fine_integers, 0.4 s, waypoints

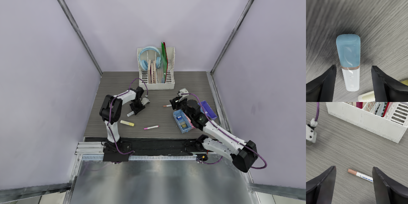R 279 -116 237, 85 48 -20, 49 -87 0, 49. L 294 194 19, -3 0 -100, -84 -54 2, 46. Camera -167 10 966, 50 2 -86, 0 -100 -3
27861,-11624,23706,-21386,-5623,-17519,4907,29388,19447,1901,27467,-14970,-398,4567

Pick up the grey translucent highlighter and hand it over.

27856,-11698,23691,-21231,-5639,-17520,4972,29635,19524,1779,27622,-14754,-145,4584
